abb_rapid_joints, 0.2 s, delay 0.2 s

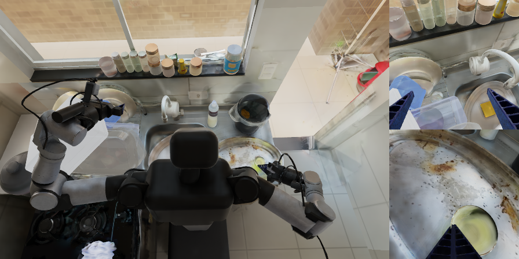R joints 49 -66 -16 -94 31 -60 -43, 178 -393 148, 52 68 -52, 85 -49 21, 2. L joints 42 94 108 -119 112 83 69, 336 327 598, 80 -19 -57, -25 -97 -2, 103. Camera -188 -35 1296, 48 1 -88, -2 -100 -2
T_ROB_R: MoveAbsJ [49.1,-66.0,-15.9,-94.2,31.3,-59.9,-43.0], vmax, fine, tool0;
T_ROB_R: g_MoveTo 1.9;
T_ROB_L: MoveAbsJ [41.9,94.3,107.6,-118.8,112.1,82.6,69.0], vmax, fine, tool0;
T_ROB_L: g_MoveTo 103.4;

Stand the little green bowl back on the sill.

T_ROB_R: MoveAbsJ [54.0,-67.0,-20.9,-97.7,29.9,-60.0,-41.4], vmax, fine, tool0;
T_ROB_R: g_MoveTo 0.0;
